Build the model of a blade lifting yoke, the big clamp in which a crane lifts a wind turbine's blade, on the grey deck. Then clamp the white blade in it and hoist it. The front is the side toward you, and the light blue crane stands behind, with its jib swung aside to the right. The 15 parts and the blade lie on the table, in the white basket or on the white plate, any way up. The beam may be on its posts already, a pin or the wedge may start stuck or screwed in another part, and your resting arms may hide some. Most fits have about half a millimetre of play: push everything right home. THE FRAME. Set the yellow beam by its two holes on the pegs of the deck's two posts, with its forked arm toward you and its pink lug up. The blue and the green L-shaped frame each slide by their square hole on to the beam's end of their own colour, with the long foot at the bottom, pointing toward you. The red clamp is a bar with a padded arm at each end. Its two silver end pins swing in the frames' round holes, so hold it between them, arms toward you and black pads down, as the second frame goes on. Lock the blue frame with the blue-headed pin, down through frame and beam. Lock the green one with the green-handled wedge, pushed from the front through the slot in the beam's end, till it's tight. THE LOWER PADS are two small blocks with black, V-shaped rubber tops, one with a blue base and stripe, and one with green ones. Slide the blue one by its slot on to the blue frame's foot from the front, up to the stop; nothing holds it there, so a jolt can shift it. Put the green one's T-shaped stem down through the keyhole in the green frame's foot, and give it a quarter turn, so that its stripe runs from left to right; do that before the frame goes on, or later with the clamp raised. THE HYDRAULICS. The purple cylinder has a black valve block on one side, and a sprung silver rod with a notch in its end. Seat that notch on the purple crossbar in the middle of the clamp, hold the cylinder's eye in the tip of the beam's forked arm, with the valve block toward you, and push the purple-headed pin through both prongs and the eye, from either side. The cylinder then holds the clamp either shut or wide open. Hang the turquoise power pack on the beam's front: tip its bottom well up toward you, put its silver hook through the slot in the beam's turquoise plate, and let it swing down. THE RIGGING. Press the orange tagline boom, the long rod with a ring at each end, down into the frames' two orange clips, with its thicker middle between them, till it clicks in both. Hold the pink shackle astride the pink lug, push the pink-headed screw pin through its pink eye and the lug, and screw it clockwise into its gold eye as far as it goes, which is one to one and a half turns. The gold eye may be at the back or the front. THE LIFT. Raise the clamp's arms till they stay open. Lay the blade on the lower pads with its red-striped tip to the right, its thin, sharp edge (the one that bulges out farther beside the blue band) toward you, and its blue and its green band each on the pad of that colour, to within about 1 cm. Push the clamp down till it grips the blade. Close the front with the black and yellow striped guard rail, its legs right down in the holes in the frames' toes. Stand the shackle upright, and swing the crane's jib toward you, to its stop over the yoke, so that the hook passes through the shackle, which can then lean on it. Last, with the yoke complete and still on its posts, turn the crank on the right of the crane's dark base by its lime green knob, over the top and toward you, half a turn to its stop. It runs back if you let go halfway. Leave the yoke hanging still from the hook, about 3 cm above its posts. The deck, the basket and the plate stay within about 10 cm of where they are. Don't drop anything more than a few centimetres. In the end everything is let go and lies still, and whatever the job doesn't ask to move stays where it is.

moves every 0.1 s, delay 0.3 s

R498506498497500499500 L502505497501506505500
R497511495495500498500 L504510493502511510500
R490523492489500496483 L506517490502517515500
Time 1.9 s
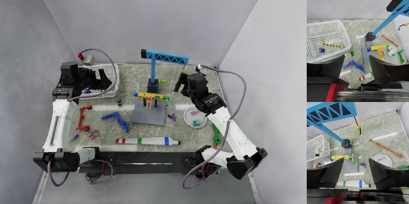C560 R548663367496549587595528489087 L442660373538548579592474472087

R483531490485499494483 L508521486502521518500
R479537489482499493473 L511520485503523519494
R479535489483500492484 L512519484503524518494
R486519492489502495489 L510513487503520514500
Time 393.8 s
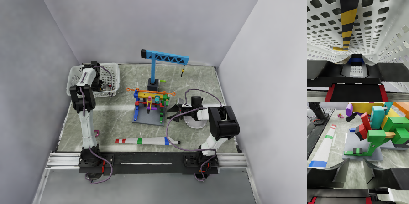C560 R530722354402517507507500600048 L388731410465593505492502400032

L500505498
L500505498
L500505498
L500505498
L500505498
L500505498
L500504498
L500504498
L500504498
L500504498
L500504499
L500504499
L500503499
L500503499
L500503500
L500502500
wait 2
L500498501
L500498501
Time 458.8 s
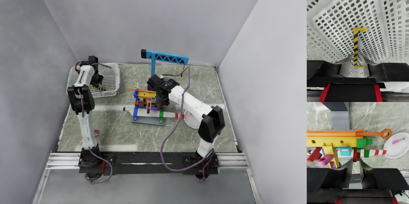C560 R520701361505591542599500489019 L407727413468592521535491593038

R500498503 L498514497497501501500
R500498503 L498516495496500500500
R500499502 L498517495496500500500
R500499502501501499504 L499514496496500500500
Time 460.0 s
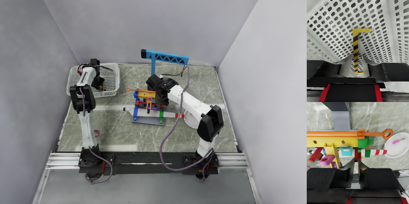C560 R519700361505591542599499489012 L406735413467593518537495593038

R500499502 L499502498
R500499502 L500502498
R500499502 L501502498
R500499502 L501502498
L500502498
L500502498
L500502498
L501502498
L500502498
L500502498
R499499502504500501500 L498501498
R498499503506500501500 L497500498500500500500
R498499502510501501500 L498500498500500500491
R498500501513501501500 L498501498500500500491
R497501499515501502490 L498500499500500499485
R497501499515501502490 L499500501501499499491
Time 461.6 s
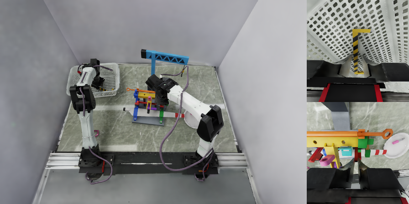C560 R519700361506590543599498489012 L406735413467593518537495593036

R497501498515501502504 L500500502501499498486
R497502498515500502500 L500500503502499498491
R498502497515500502500 L500500503502499498481
R498503497514500502490 L500500503502499498486
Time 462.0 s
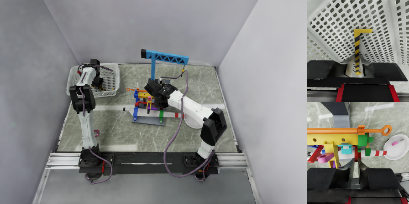C560 R519701360508585553599498488012 L406735412466592517538497593020

R498503497514500502490 L500500503502499498488
R498503497514500502504 L500500503502499498488
R498504497514500502500 L500500503502499498488
R498504497514500502500 L500500503
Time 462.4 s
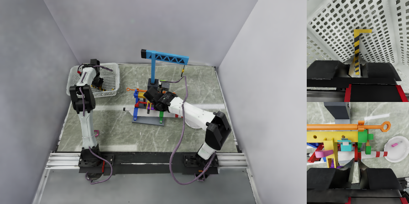C560 R519702358509577563599498488012 L406735412466592517538497593013

R498505497513500503490 L500500503
R498505497513500503490 L500500503
R498506496513500502504 L501500503
R498507496513499502500 L500500503
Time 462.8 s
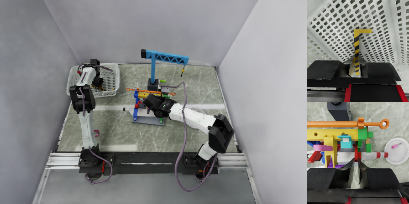C560 R518704357510568572599498488012 L406735412466592517538497593013

R498508496512499502500 L500500503
R498509496512499502490 L500500503
R498509496511499502490 L500500503
R498511495511499502504 L500500503
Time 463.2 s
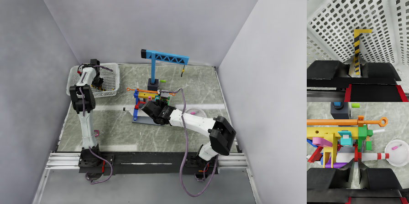C560 R518705355511558580599499488012 L406735412466592517538497593013

R499511496510499502500 L500500503
R499512496509498501500 L500500503
R499511496506498501500 L500500503
R499512496505497501490 L500500503
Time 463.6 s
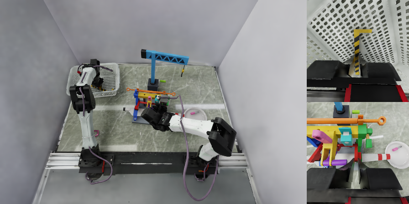C560 R518707354512548587599499487012 L406735412466592517538497593013

R499513495505497501490 L500500503
R500513496504497500504 L500500503
R500513496502497500500 L500500503
R500512496 L500500503
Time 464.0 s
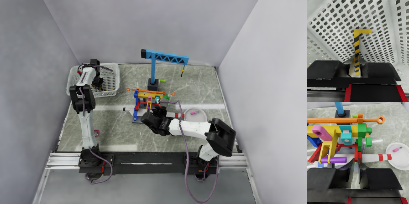C560 R518708353512539591599500487012 L406735412466592517538497593013

R500511497498497500500 L500500503
R500511497498497499500 L500500503
R501511497498497499500 L501500503
R500511496498497499500 L500500503
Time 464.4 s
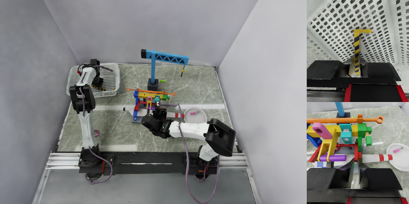C560 R518709353511535593599501487012 L406735412466592517538497593013

R500510497497497499500 L500500503
R499510496496497499500 L500500503
R499509497496497499500 L500500503
R500509497496498499500 L500500503
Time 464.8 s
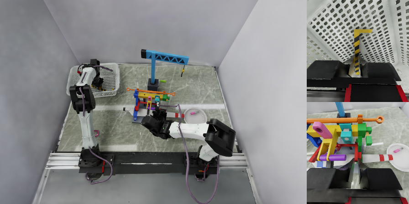C560 R518709353511534593599501488012 L406735412466592517538497593013

R499506498499498500500 L500500503
R499503499501499500500 L500500503
R498501500504500501500 L500500503
R498499501506501501500 L500500503
R498498501508501501500 L501500503
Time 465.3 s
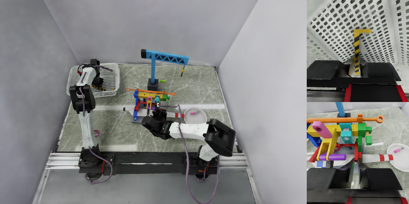C560 R518710353511533594599502488012 L406735412466592517538497593013

R498497502509501501500 L500500503
R498498501509501502500 L500500503
R498498501510501502500 L500500503
R497498501510501502500 L500500503
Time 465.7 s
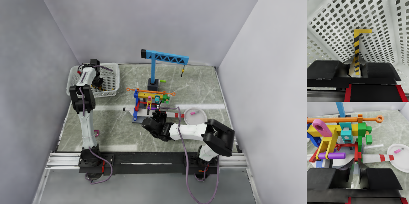C560 R518711353511529595599502488012 L406735412466592517538497593013

R498498501510501501500 L501500503
R498499501509501501500 L500500503
R499499500509501501500 L500500503
R499500500508501500500 L500500503
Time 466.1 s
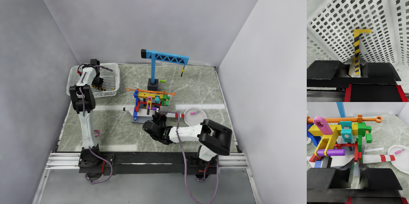C560 R518712352511521597599502488012 L406735412466592517538497593013

R500501500507500500500 L501500503
R500501500505500500500 L500500503
R500500500504500499500 L500500503
R500500500 L500500503
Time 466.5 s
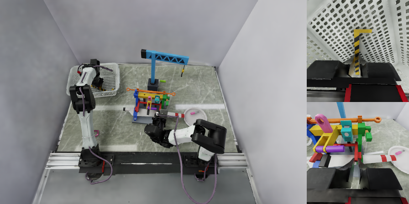C560 R518713352511512599599503488012 L406735412466592517538497593013

R500501500 L500500503
L500500503
L500500503
R500500500500500499490 L500500503
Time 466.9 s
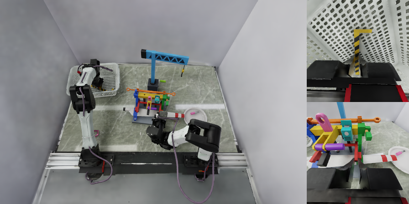C560 R518714352512508599599503488012 L406735412466592517538497593013

R500500500500500499504 L500500503
L500500503
L500500503
L500500503
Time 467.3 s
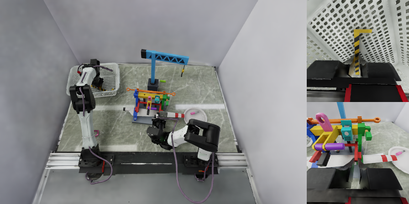C560 R518714352512508599599503488012 L406735412466592517538497593013

L500500503
R500500500500500500490 L501494501501500499490
R500500500500500500504 L501489499
R500500500500500500515 L501482499
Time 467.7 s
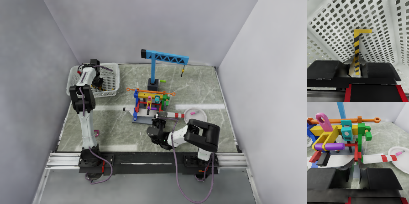C560 R518714352512508599599503488012 L406735412466592517538497593013

R500500500500500500515 L502475500503500500490
R500500500500500500512 L503463501507500500490
L504450502510500500490
R498502496499496499500 L505439501513500500490
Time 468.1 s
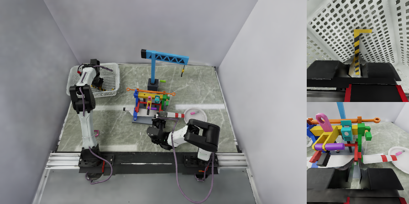C560 R518714352512507599599503488019 L406735412466592517538497593013

R496503493498493499500 L506430503516500500490
R495503488498489499500 L507435500513500499490
R491501483497485499500 L507443498509500498490
R488497476497479500500 L508453494503500497490
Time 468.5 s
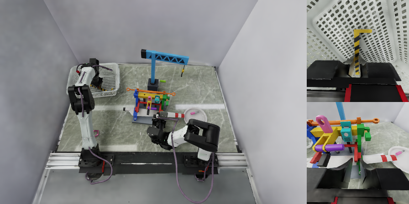C560 R518714352513507599599504487025 L406729410465592519538495593013

R485493472497475501500 L510456489498501496490
R486492472497475501500 L512451487497501495490
R486492475497477500500 L515453484496501495490
R486492479500480495500 L519462475493501494490
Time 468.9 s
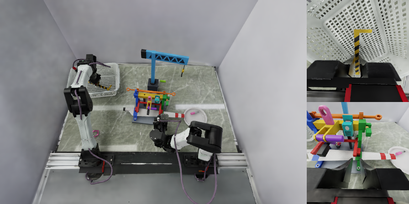C560 R519715347502509600600500498025 L406718409466591524538490592013

R488494480502482489500 L524470469490501493490
R487497482505483482500 L531475463490501492490
R486496483507483479500 L536476462492501492490
R484494486507484479500 L538482457493501493490
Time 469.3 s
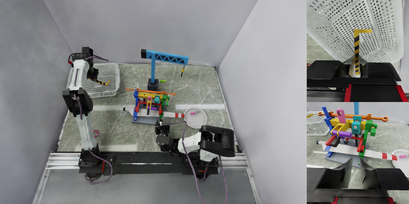C560 R517713340484510598599500516025 L407704407468592524538489592013

R484496487507484478500 L538478453495501493490
R486499490506486481500 L532472460499500494490
R484499491505487482500 L531473464501500494490
R483499492505487483500 L530481464500499494490
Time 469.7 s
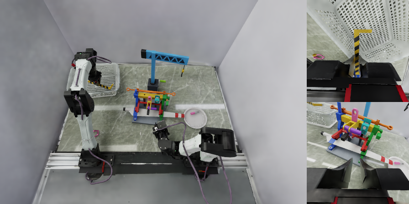C560 R514711336474509596594481527025 L416704397473595512539499592013

R481498491505487484500 L531489461498500494490
R477498491506486482500 L533492463499500494490
R474496491506485482500 L533493466500500494490
R474494493505486485500 L528491474502499495490
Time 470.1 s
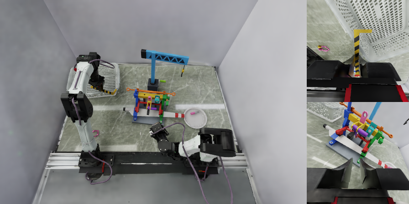C560 R513711334468509594586462533025 L423702384476597507540503591013

R473492493505486485500 L527494474502499495490
R472494493506485483500 L527497473502499495490
R473496493505486485500 L525497474501499495490
R474497493505486484500 L527498473500499494490
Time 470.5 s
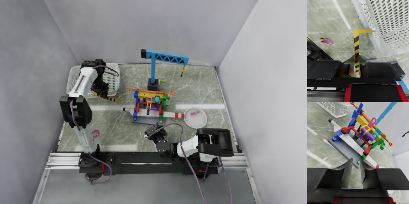C560 R509711333461511592576447538025 L431704373479598501542508590013

R474497493504487484500 L528501473500499494490
R472496493505486484500 L529505467499499494490
R476497493503488488500 L524499476500499495490
R476498493504488487500 L524499477501499495490
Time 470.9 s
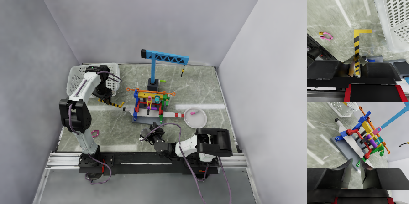C560 R505711333456513589563434541025 L436708364481598498543510590013

R474498494504487485500 L524501477500499495490
R473496494504487486500 L523504474499499495490
R470495494505486483500 L524503474498499495490
R470495495506485481500 L522503476499498494490
